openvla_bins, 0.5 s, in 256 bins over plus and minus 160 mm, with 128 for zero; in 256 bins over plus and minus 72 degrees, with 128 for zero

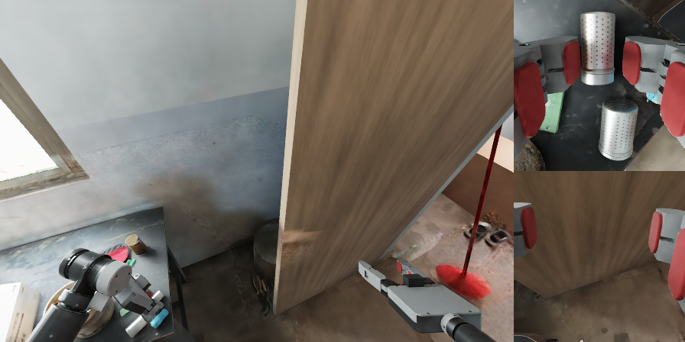R 409 313 731, 0 -3 100, 100 -2 0, 106. L -364 460 780, 2 64 77, 78 47 -42, 43. Base. Camera 892, 0 -72 -70

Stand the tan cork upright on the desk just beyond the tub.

128 128 128 128 128 128 255 128 110 106 127 128 128 105 128 128 128
